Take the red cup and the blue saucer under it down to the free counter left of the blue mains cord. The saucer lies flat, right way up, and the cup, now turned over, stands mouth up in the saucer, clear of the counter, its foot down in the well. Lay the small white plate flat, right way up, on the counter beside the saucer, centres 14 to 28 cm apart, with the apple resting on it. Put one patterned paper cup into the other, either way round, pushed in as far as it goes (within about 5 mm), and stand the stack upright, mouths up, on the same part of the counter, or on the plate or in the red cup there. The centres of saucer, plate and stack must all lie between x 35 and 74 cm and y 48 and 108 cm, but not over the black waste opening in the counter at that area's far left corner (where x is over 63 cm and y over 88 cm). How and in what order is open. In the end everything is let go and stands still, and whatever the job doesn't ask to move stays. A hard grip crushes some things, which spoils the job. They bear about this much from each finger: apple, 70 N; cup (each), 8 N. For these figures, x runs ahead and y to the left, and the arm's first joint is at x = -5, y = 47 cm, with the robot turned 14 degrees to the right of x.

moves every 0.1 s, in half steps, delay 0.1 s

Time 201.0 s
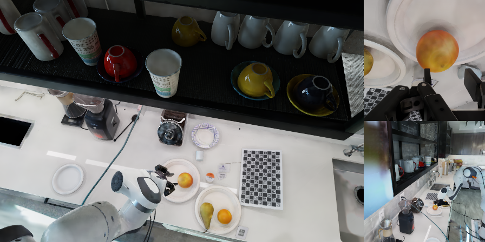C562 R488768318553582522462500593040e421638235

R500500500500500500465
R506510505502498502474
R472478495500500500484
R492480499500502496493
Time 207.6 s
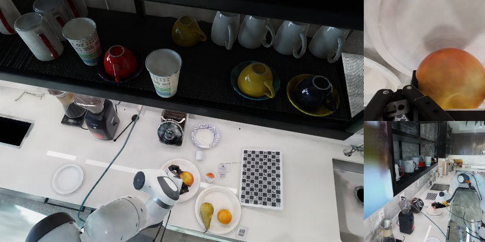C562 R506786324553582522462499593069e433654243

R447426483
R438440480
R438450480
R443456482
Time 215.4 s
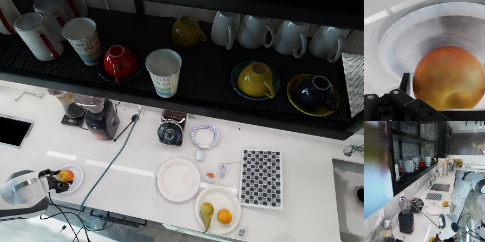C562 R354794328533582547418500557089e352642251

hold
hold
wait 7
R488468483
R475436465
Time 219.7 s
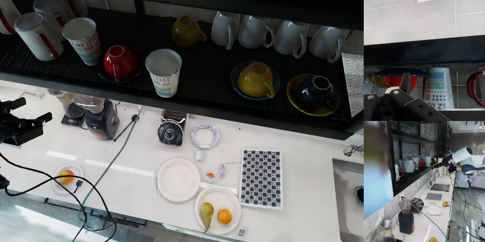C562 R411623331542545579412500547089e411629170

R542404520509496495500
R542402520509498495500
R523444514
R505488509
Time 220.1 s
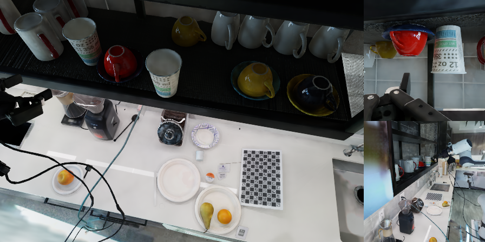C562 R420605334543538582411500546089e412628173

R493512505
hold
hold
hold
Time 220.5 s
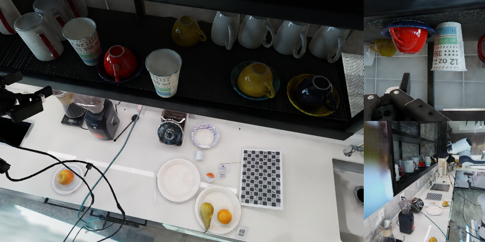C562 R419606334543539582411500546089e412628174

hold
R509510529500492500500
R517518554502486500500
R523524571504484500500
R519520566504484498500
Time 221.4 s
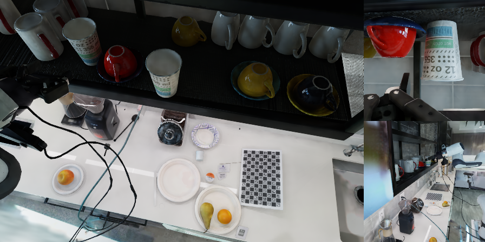C562 R424612350531536588406500533089e415627183

R507506527500494498500
R504500517500496498500
R506502517500496500500
R508508523500494500500
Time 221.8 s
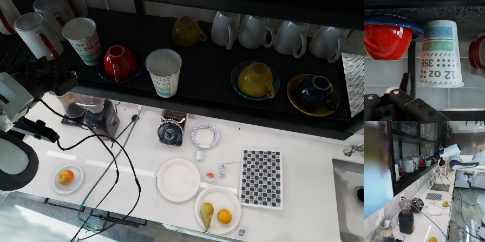C562 R426613355528535589404500529089e416627187

R506506521
R504502517502496500500
R505502515
R507504515500496500500
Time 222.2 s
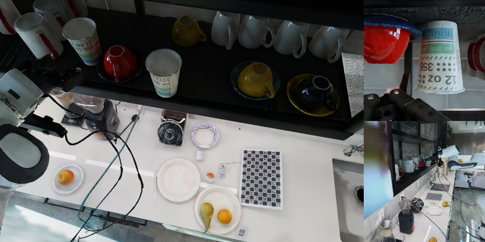C562 R427615358525535590404500526089e417626190

R505504515
R501500510
R502498504
hold
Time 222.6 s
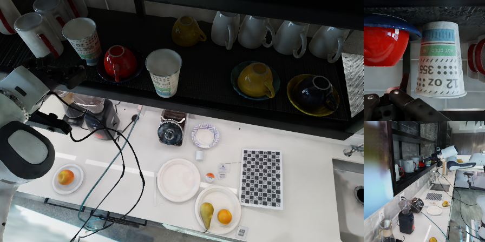C562 R427615360524535591403500525089e417626192

hold
hold
hold
R506506525
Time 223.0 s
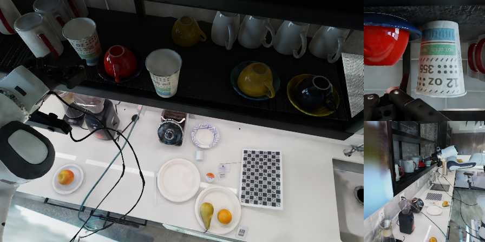C562 R427615360523535591403500525089e417626193

R511514547
R511514565
R512510562
R515506554
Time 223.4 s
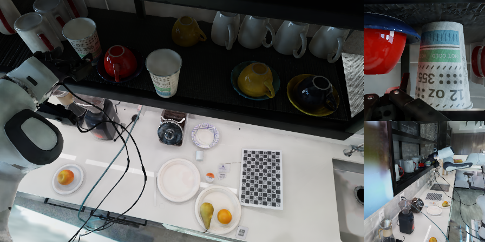C562 R429618370524535591403500525089e415625200

R513508550
R510504543502498500495
R510502541502498500495
R509500531
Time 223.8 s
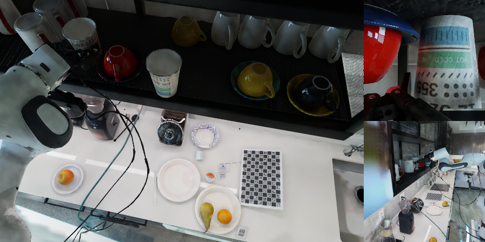C562 R432619380523534591403500524083e413625210

R506498523
R503484510506500499500
R504476504512502497500
R502472500517502496500
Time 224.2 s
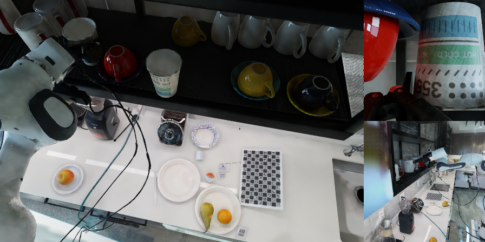C562 R433617383523531592403500524083e413625214

R500476500515502495500
R500464500510500497500
R502450500508500499500
R500436502
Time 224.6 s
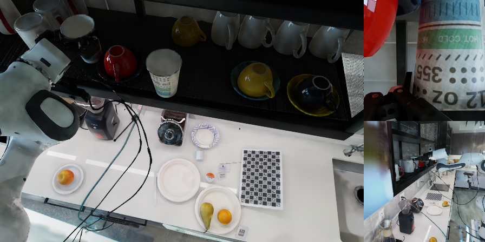C562 R433608383524521595403500525083e410624214

R500436502
R500432502
R500432500
R498464502
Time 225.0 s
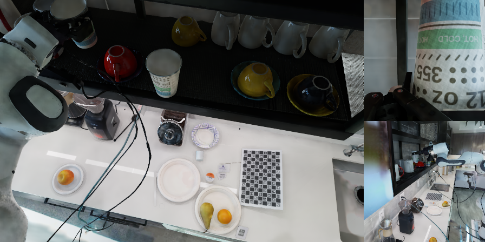C562 R433595383524520595403500525083e412625216

R500492502
R502508502
hold
hold
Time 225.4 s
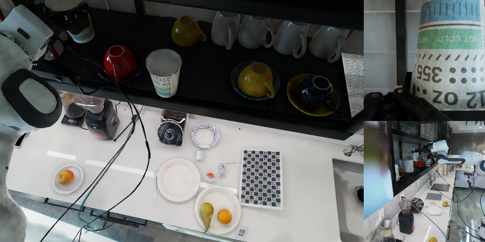C562 R433592383524521595403500525083e413626217

hold
R521490490500502500500
R542476478500504500500
R555466469500506500500
R549470473498506500500
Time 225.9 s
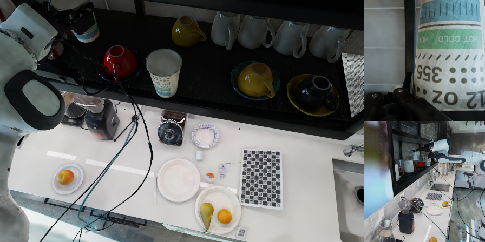C562 R439589380526520594404500527083e414626216

R545476474498506500500
R551478473498506500500
R555482469500506500500
R553486471500506502500
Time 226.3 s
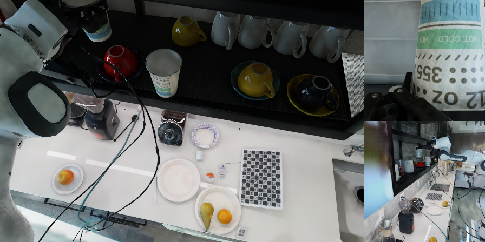C562 R450584374531521593405500532083e416627214

R553492471500506502500
R555496471498506500500
R555500471500506500500
R553500469500506500500
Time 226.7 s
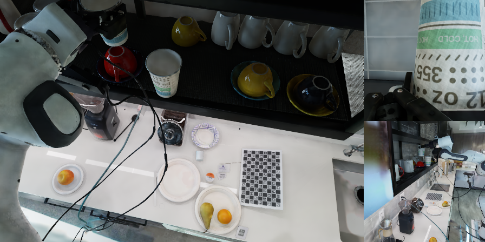C562 R463582368536521591407500537083e419628211

R553500469500506500500
R553502471500506500500
R555502471500508500500
R553500471500508500500
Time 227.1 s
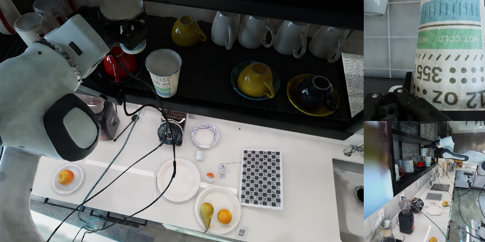C562 R475582362540521589409500541083e422629208

R532500483
R528502485
R530502485498502500500
R538500480498504500500
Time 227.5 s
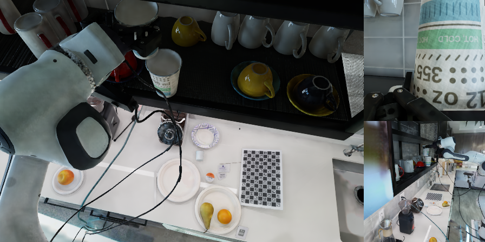C562 R481582358542521588410500543083e423630207

R519500490
R511500493500502500500
R515500491
R521500488500504500500
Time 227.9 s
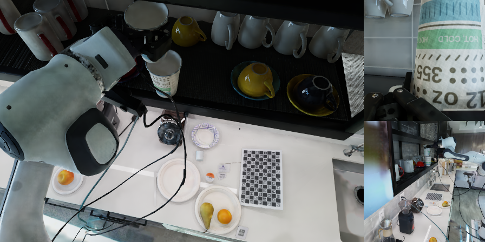C562 R486582356544521587411500545083e425631206

R515500491
R513500495
R513500493
R515502493500502500500
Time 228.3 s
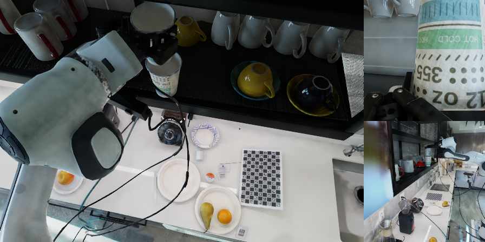C562 R489582354545521587411500546083e425631206

R511502495
R506500497
hold
hold
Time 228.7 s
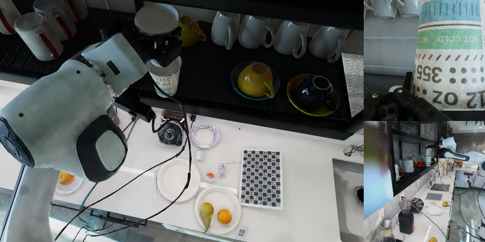C562 R491583353546521586412500547083e426631205

hold
R500518500
R500534500
R500546500
R498544498
R498542498
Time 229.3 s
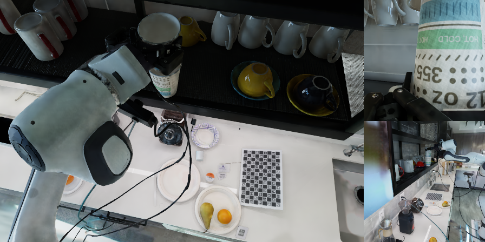C562 R491591353546521586412500547083e426631202

R496542498
R498538498
R498532498
R498526498
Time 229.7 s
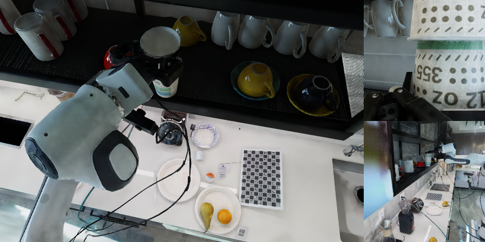C562 R491599353546521586412500547083e426631199

R498514500
R500512500
R500512500
R500516498
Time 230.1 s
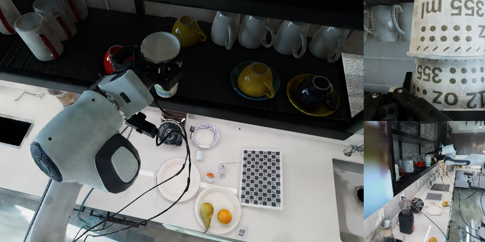C562 R491601353546521586412500547083e426631198

R500516498
R500514498
R500514500
R500508500
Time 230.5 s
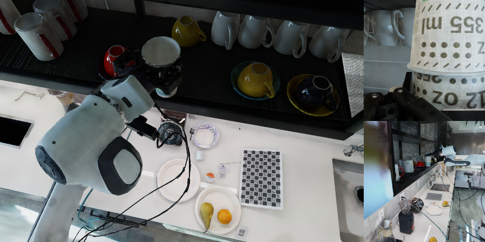C562 R491604353546521586412500547083e426631198

hold
hold
hold
hold
R500500500500502500505
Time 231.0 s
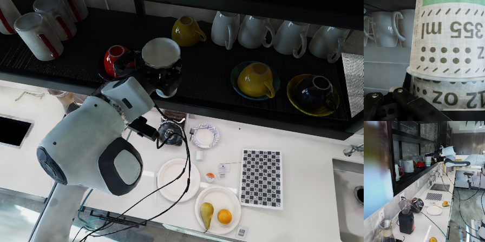C562 R491605353546521586412500547083e425631198

R500500500500502500505
hold
hold
hold
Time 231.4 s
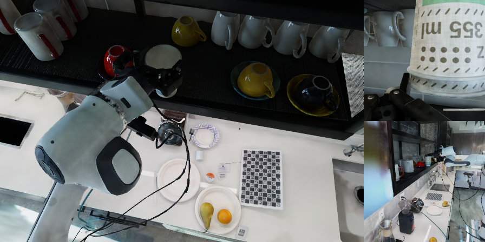C562 R491605353547521586412500548089e424630198

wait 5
R497500494
R493500487
R492500483
R492502483
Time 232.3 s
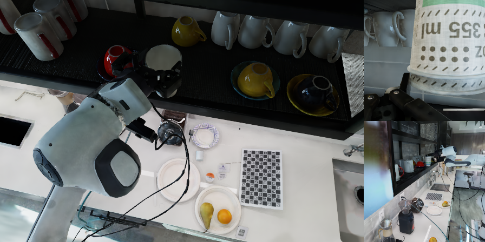C562 R490605352547521586412500548089e424630196

R486504477
R483506466
R487528469496500504500
R490544481491500505500
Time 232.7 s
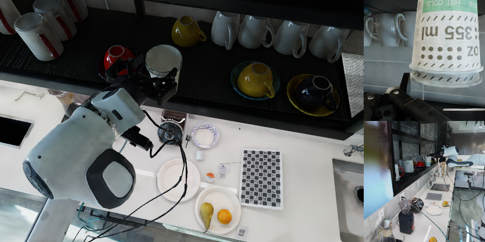C562 R487606346547522586412500548089e423630190

R493546491489498505500
R497520494494500501500
R501516494496500502500
R498522498496500504500
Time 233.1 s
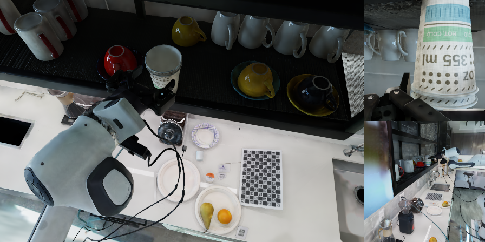C562 R486612345545527585412500547089e423630187

R496524498494500503500
R498518496
R498514496496500502500
R500518496
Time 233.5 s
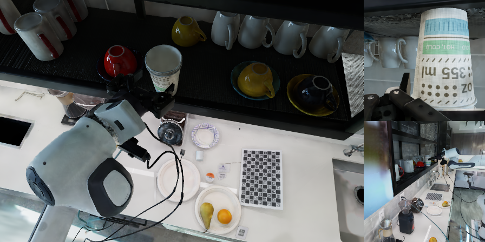C562 R486616344545530584412500547089e423630186

R500516496496500502500
R500516496496500502500
R498508498
hold
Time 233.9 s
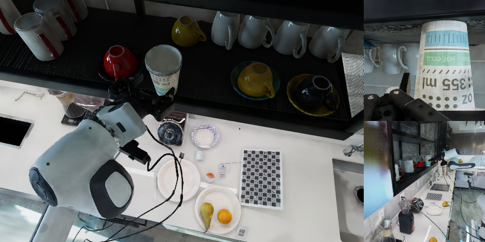C562 R486619344545532584412500547089e423631186

hold
hold
hold
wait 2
R510510519
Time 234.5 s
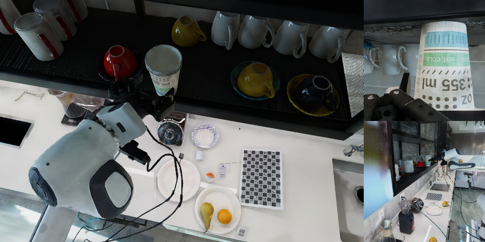C562 R486619344544532583412500547089e424631186

R522518538
R525512551500500500495
R523500547500500500495
R519492528
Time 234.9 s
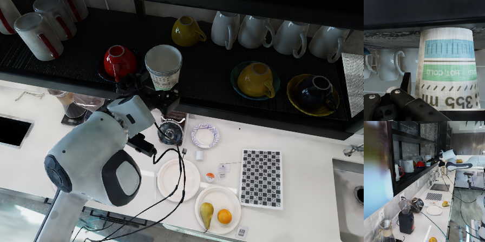C562 R489622350544533583412500547085e425631192

R514492520
R505480509498502502500
R504470504496502502500
R500462502494500503500
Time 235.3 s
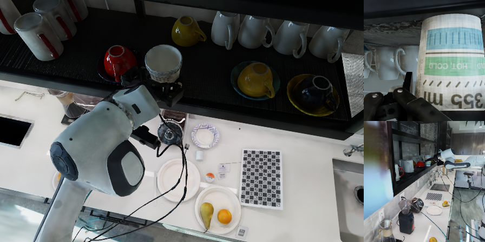C562 R491619353545535582412500548083e427632197

R500466502494498503500
R502460500494498503500
R502450500
R500466502
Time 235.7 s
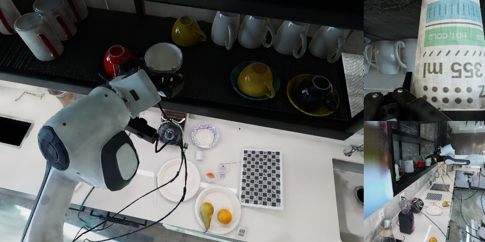C562 R491612353543539581412500547083e428632199

R500490504
R502504502
hold
hold
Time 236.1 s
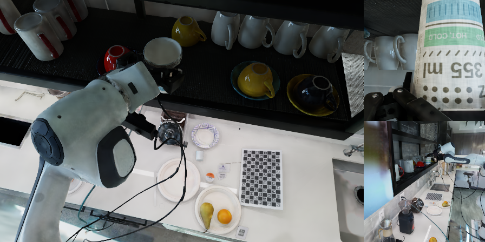C562 R491609353543539581412500547083e427632199

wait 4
R486500475
R473500449
R465502428
R465504430
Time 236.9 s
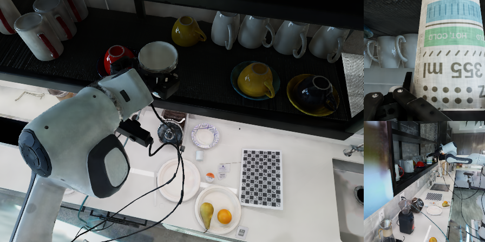C562 R487609345544539581412500548083e426632192

R464506436
R464506436
R462510438
R458514441
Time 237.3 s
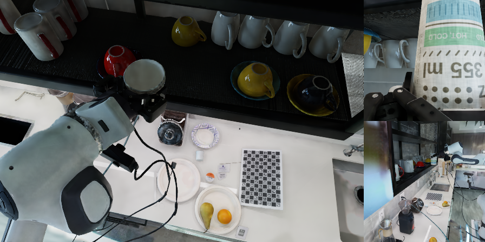C562 R481609334543539581412500547083e423632179

R450530459
R444542474498502500500
R451542487
R454540495
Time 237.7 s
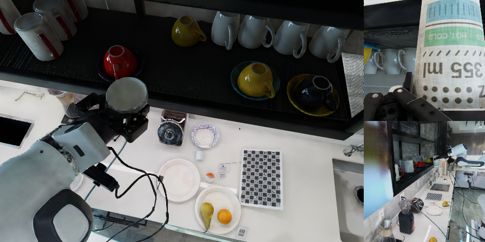C562 R470616327544540581412500548083e419634169

R458546502
R451554509
R453552511500502500500
R455550510
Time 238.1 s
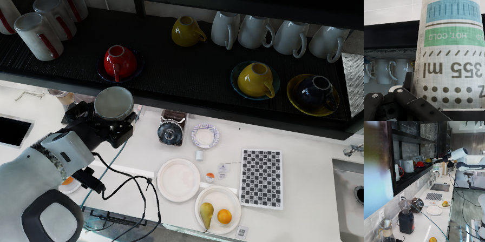C562 R462625328544540581412500548083e416633166

R455550512
R455550510502502500500
R455550510
R453552509
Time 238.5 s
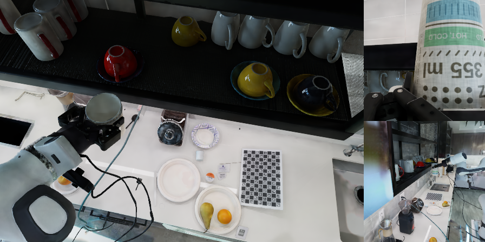C562 R451637331545539580413499549083e411631167

R455552512500502498500
R457548510
R455550512
R455550510500502500500
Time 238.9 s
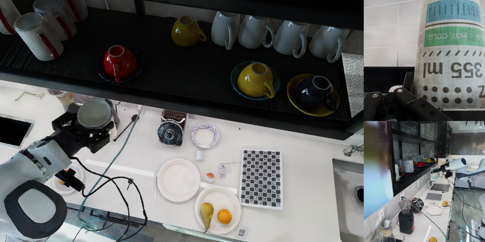C562 R442647334545539580413500549083e407628168

R457550510
R455550512
R457550512500504500500
R455552512
